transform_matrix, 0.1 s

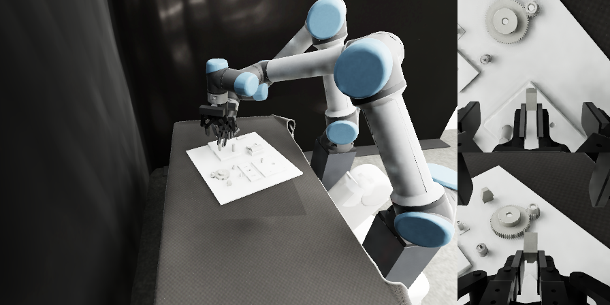R 565 -221 92, 32 70 -64, 91 -41 0, 11. L 580 -190 145, 0 1 -100, 91 -42 0, 85. Camera 672 709 696, -12 -81 -57, -99 15 -1
right matrix: 0.267 0.910 0.316 0.565 0.584 -0.414 0.699 -0.221 0.767 -0.002 -0.642 0.092; gripper: 0.011
left matrix: 0.421 0.907 0.003 0.580 0.907 -0.421 0.008 -0.190 0.009 0.000 -1.000 0.145; gripper: 0.085

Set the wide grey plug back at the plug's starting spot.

right gripper: 0.000
left matrix: 0.421 0.907 0.004 0.580 0.907 -0.421 0.008 -0.189 0.008 0.000 -1.000 0.148
